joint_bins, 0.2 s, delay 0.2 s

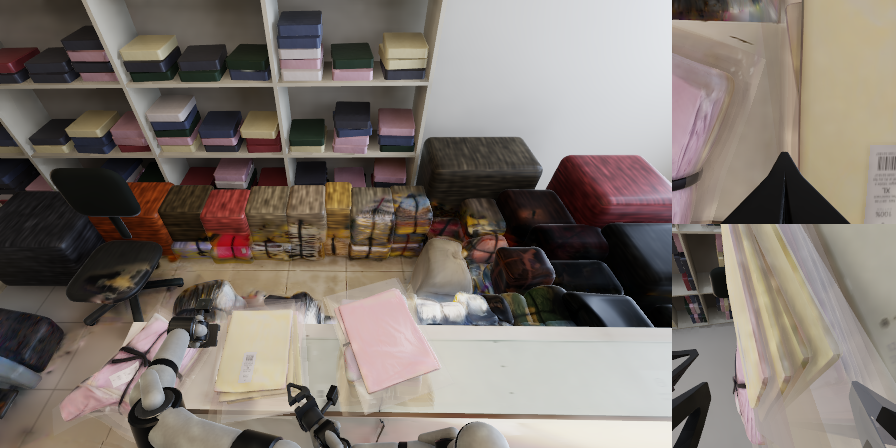R joints -12 10 -88 -88 114 -45 -1, 319 211 84, 71 62 -33, -25 -21 -94, 88. L joints -57 63 -66 -64 79 40 -11, 457 489 179, 37 1 -93, 3 -100 0, 0. Camera -52 53 1212, 71 3 -71, 3 -100 -2

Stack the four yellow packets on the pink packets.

127 124 134 136 131 136 127 255 140 115 135 146 118 119 123 0
